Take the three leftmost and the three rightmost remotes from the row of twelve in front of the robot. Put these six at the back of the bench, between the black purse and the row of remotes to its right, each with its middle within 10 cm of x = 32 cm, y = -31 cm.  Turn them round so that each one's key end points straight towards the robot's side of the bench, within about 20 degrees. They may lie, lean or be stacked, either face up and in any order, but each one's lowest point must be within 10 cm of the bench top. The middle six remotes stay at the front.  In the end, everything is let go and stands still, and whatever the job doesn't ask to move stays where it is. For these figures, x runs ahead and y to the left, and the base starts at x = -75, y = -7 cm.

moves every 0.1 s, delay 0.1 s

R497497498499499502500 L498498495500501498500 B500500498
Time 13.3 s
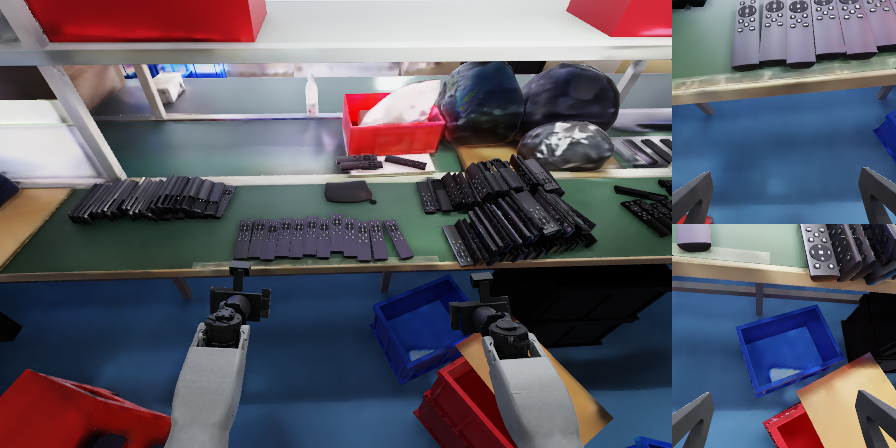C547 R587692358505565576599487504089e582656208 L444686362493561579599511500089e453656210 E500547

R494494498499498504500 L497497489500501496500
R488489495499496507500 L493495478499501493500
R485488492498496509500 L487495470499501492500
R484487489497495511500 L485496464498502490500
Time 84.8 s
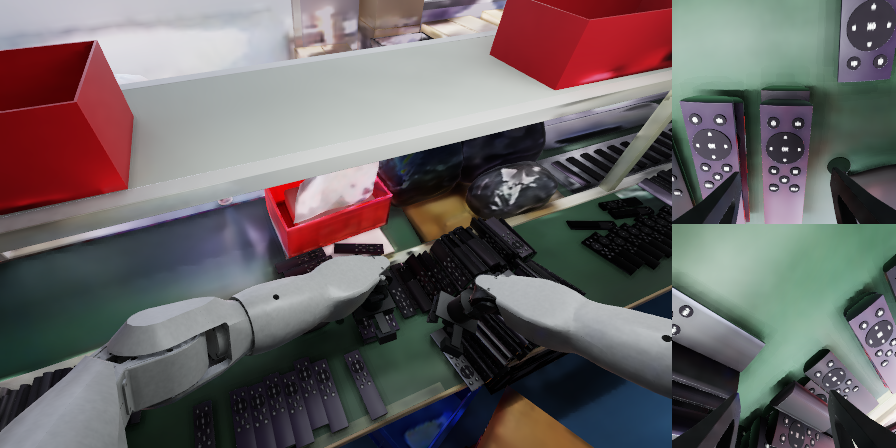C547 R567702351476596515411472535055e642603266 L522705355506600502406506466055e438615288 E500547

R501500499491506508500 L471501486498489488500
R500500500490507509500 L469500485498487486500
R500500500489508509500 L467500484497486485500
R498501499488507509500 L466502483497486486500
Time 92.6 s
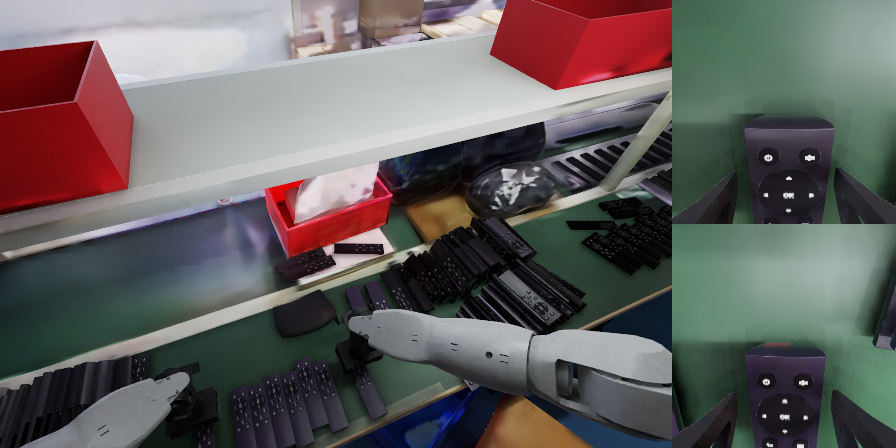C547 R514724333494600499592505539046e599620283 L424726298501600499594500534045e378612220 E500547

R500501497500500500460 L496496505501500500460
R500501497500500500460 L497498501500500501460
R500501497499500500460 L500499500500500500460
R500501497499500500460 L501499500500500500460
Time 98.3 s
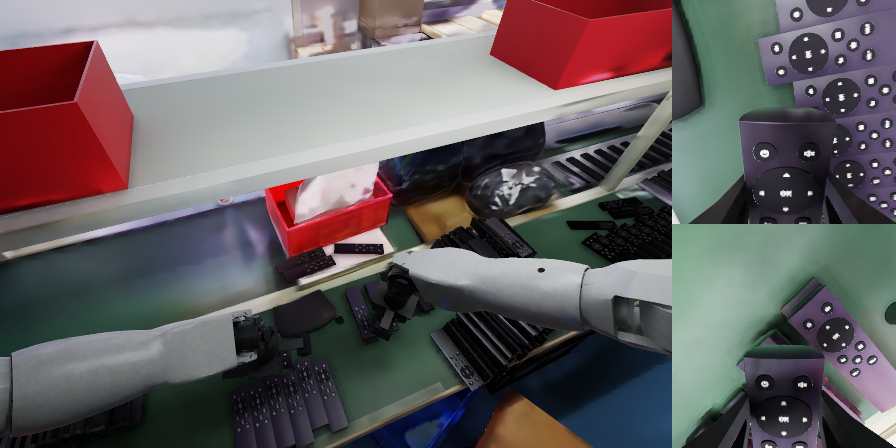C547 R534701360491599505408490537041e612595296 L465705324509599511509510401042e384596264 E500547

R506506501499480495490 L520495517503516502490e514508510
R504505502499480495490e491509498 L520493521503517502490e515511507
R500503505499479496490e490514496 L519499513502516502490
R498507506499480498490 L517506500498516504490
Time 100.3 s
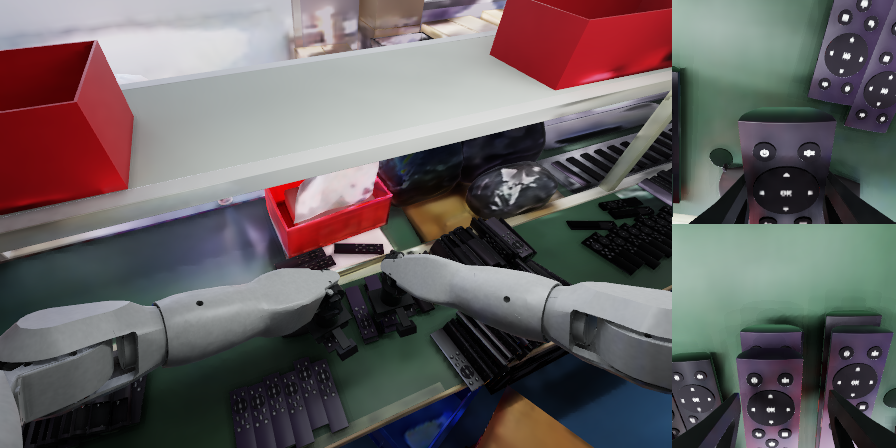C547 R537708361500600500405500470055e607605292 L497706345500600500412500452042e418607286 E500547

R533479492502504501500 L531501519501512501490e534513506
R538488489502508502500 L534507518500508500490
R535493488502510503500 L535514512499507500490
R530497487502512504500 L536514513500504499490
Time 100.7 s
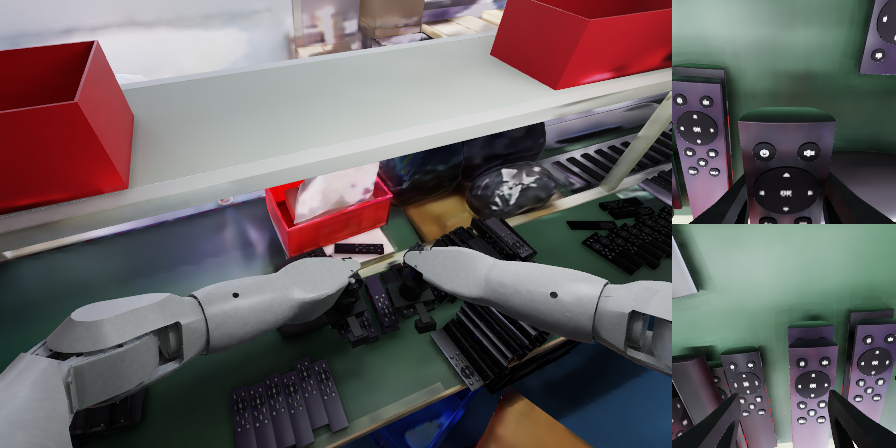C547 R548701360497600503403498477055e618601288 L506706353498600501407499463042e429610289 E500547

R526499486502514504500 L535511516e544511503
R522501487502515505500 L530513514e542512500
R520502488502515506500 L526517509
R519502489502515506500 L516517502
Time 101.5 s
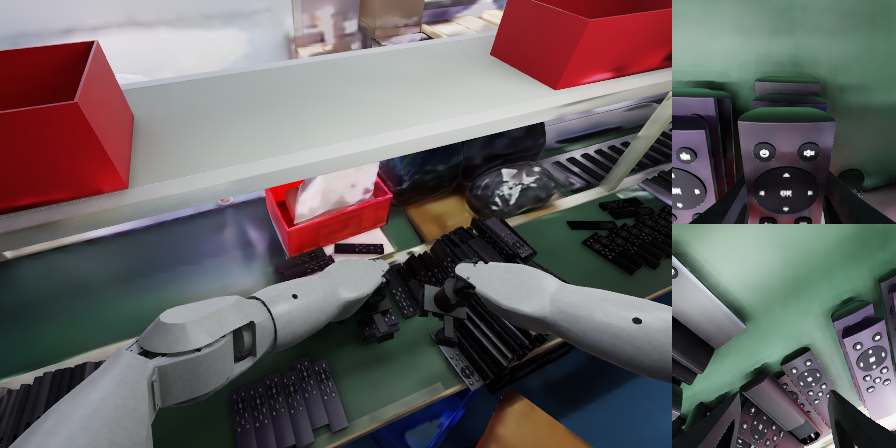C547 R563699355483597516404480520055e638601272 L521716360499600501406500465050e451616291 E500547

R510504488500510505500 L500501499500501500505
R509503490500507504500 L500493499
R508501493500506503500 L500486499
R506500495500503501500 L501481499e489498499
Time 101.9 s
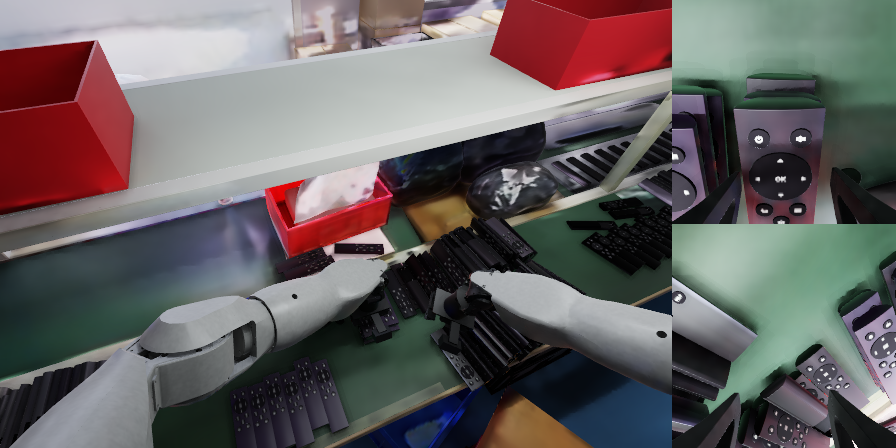C547 R567700352480596518408475531055e641602268 L522715359499600500406499467054e450615291 E500547

R503501495 L498482501e489497499
R500500496 L496485502
R499501496 L497490499
R500501497 L498491499
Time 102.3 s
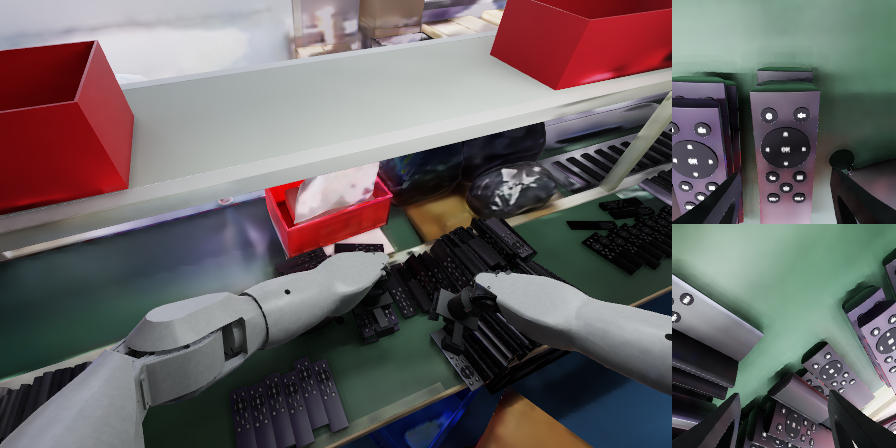C547 R568700352480596518409475532055e643601266 L522708360499600501406499467054e447614291 E500547

R501501497 L499491500
R501501497 L499491501
R501501497 L499491502
R501499498 L499491502
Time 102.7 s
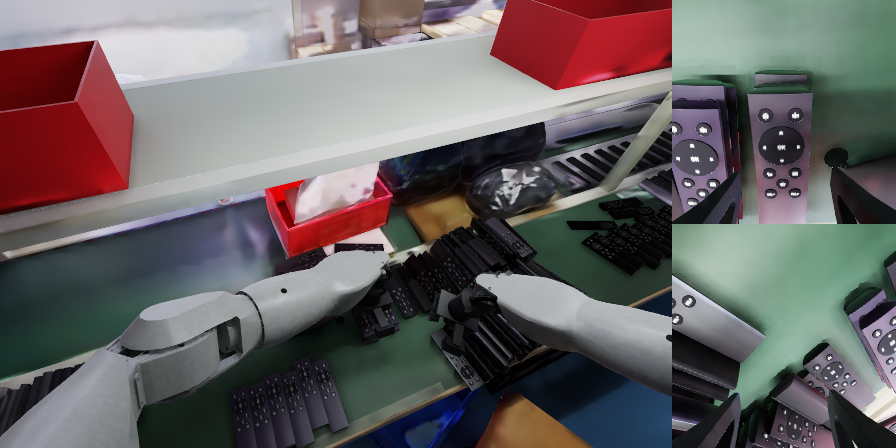C547 R568700351480596518409475532055e643601266 L522706359499600500406499467054e446614292 E500547

L499494501
L499497501
L499498500
hold
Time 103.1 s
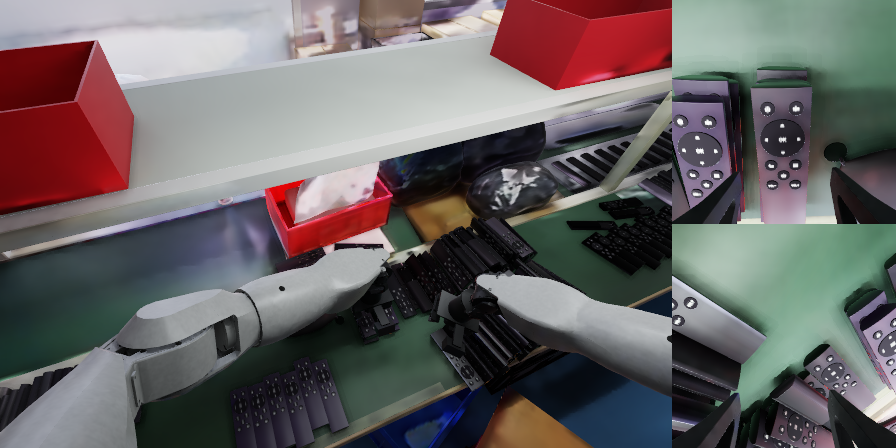C547 R568700351480596518409475532055e643601266 L522705359499600500406499467054e445613292 E500547

hold
hold
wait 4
L496492496501498499527
L493486492502496499527
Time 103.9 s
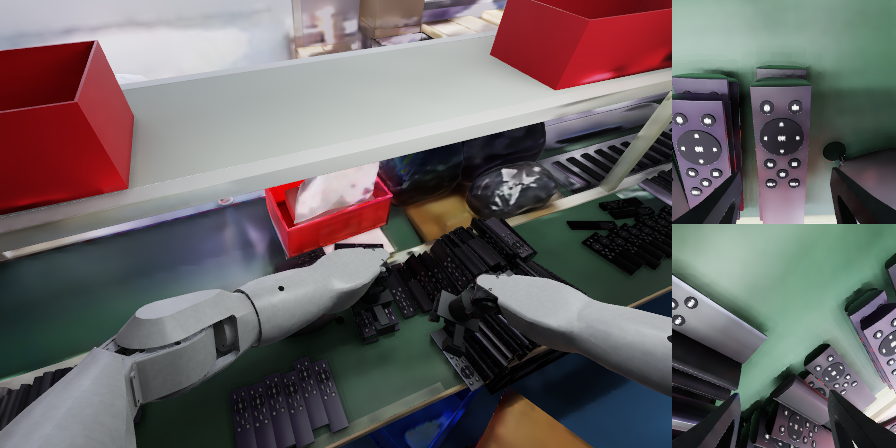C547 R568700351480596518409475532055e643601266 L521704359499600501406500466060e444613292 E500547

L483484484502495498515
L475487478503494498500
L477493479502495498500
L474496477502493498500
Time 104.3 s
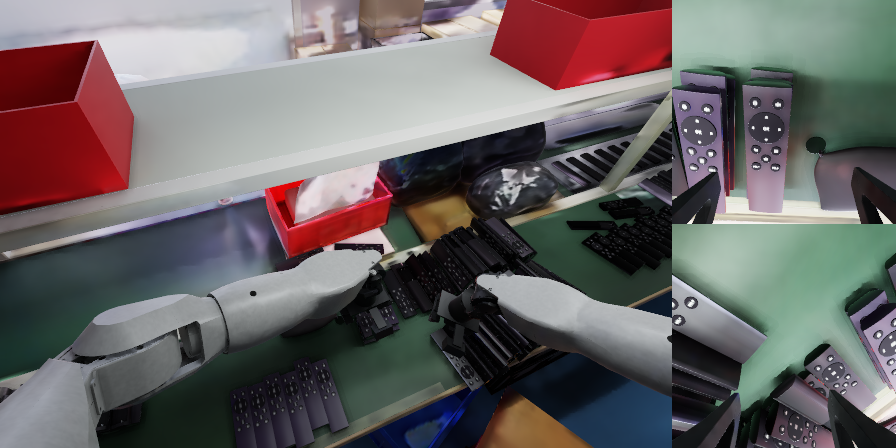C547 R568700351480596518409475532055e643601266 L515697352503600505409505459080e430613288 E500547

L474495475503490497500
L483493476502493496500
L478496477502493496500
L477495479503492496500
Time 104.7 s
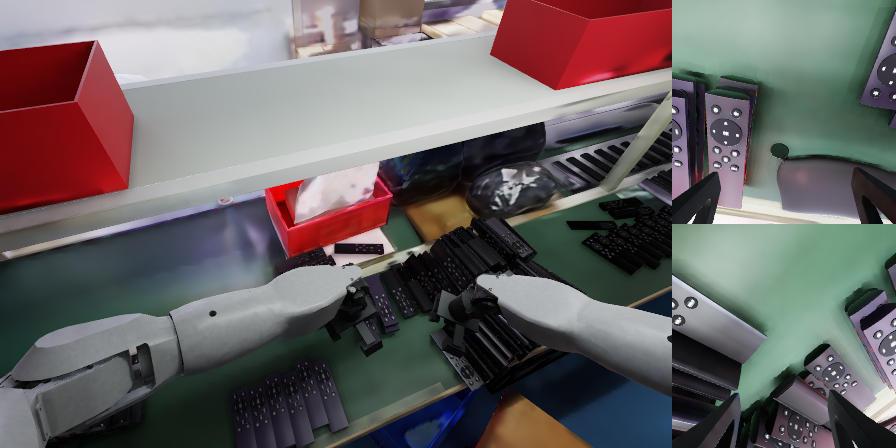C547 R568700351480596518409475532055e643601266 L508695344506599510415510449080e417613281 E500547

L480494479503493497500
L481496482502494498500
L486495486502496498500
L490494488502497497500
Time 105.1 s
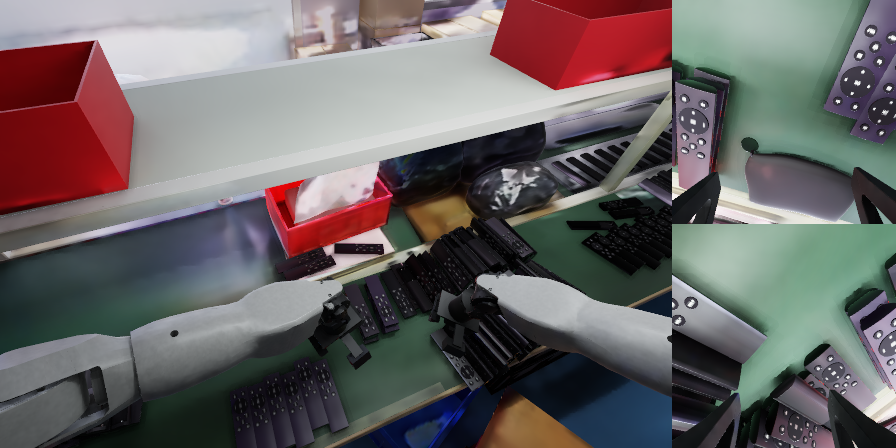C547 R568700351480596518409475532055e643601266 L501693337509599513420515442080e407613274 E500547

L492495490501497498500
L492497492
L495498495
L496493495501498499500
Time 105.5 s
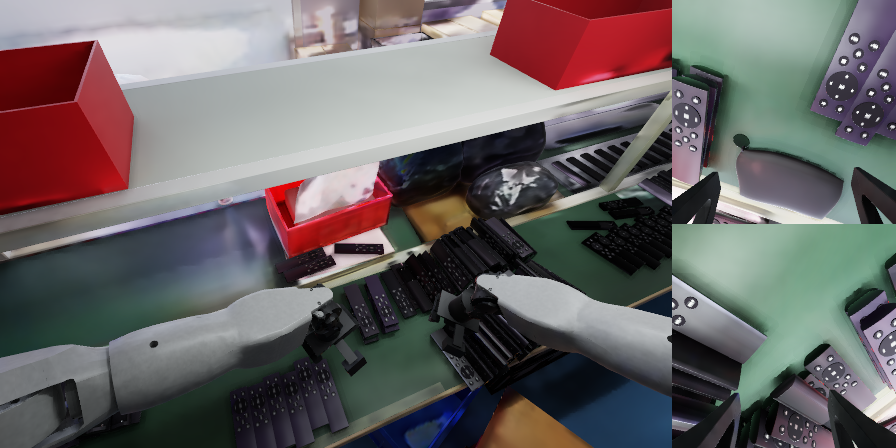C547 R568700351480596518409475532055e643601266 L499692334510598515422517440080e403612271 E500547

L494489493502496498500
L495492494501498498500
L496498497
hold
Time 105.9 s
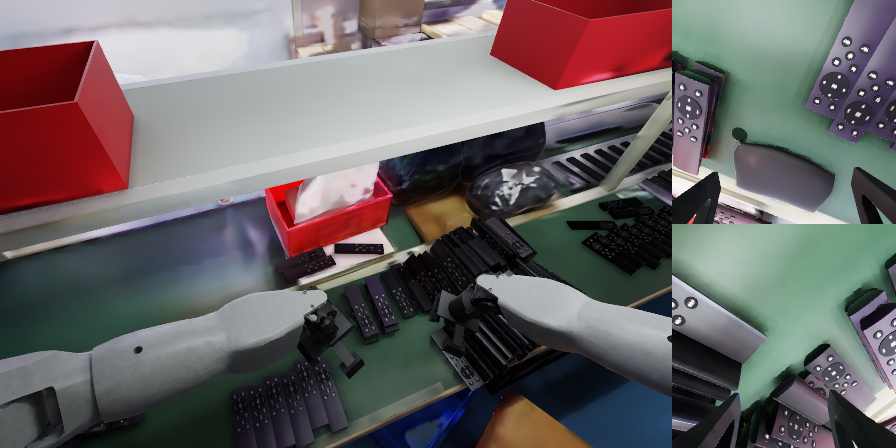C547 R568700351480596518409475532055e643601266 L496689332511598516424519437080e400611269 E500547

hold
hold
hold
hold
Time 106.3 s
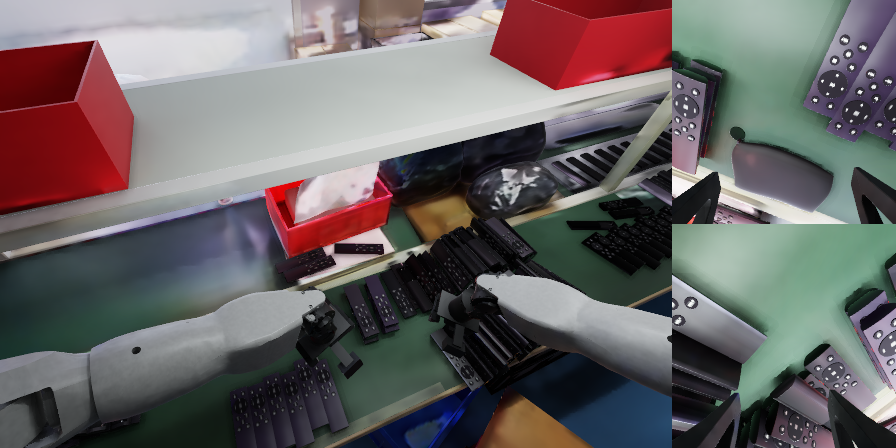C547 R568700351480596518409475532055e643601266 L497689332512598516424520438080e400611269 E500547

hold
hold
hold
hold
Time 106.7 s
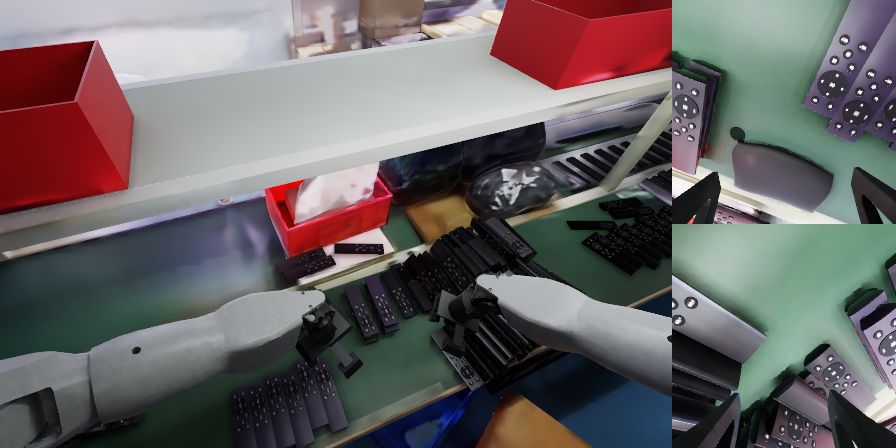C547 R568700351480596518409475532055e643601266 L496689332512598516424520438080e400611268 E500547

hold
hold
hold
hold
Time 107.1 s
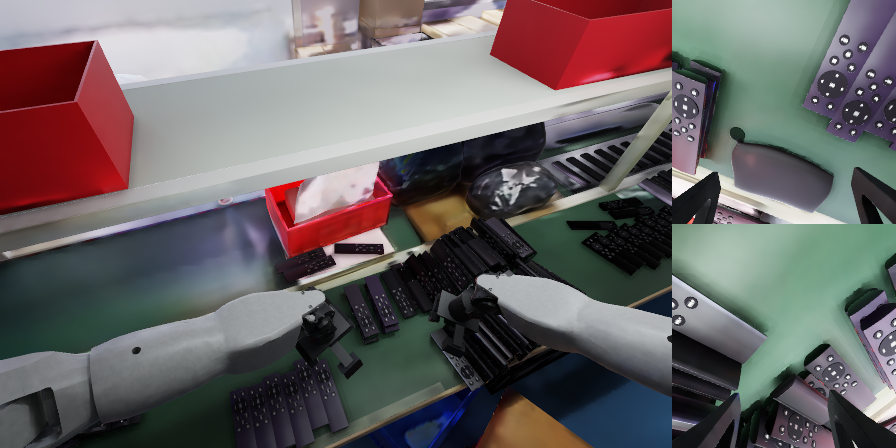C547 R568700351480596518409475532055e643601266 L496689332512598516424520438080e400611268 E500547

hold
hold
hold
hold
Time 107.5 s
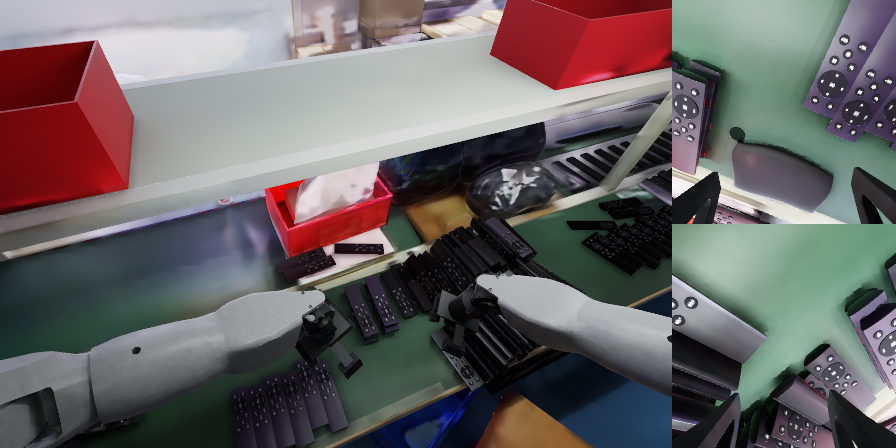C547 R568700351480596518409475532055e643601266 L496689332512598516424520438080e400611268 E500547

done
